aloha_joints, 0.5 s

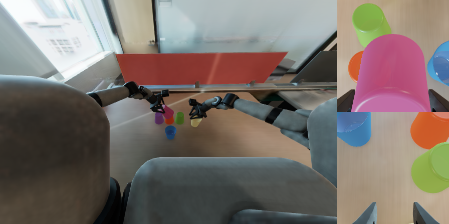R joints -34 54 -45 -106 13 17 -57, 488 -95 143, 0 63 -78, 100 1 1, 31. L joints -49 51 -55 -98 21 18 -57, 517 93 187, 1 -60 -80, -100 -1 0, 61. Torso joints 640. Base. Camera 64 60 628, 69 0 -72, 0 -100 0
[-0.858, 0.885, -0.962, -1.705, 0.372, 0.308, -0.987, 0.68, -0.585, 0.942, -0.792, -1.851, 0.225, 0.295, -1.001, 0.34, 0.640, 0.000, 0.000, 0.000]

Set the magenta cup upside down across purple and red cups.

[-1.052, 0.682, -1.082, -1.613, 0.145, 0.614, -1.101, 0.62, -0.736, 0.906, -0.953, -1.892, 0.004, 0.593, -1.014, 0.35, 0.640, 0.000, 0.000, 0.000]
